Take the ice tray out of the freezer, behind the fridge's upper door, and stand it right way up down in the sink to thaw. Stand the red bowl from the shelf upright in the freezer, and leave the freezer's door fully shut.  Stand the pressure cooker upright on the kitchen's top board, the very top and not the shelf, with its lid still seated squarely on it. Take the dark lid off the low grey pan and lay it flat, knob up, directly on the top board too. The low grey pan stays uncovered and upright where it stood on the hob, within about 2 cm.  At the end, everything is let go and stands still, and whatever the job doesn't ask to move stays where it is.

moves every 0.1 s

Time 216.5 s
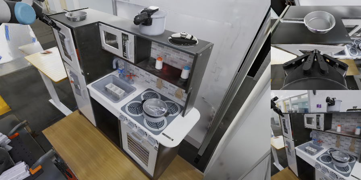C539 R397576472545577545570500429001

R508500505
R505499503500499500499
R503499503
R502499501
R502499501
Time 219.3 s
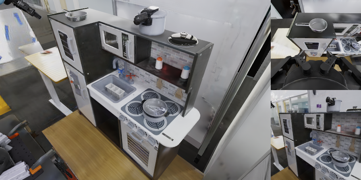C539 R384557457544577546572500431084

hold
hold
hold
hold
hold
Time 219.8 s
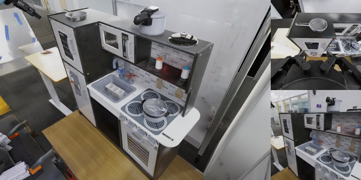C539 R384557457544577546572500431084

done
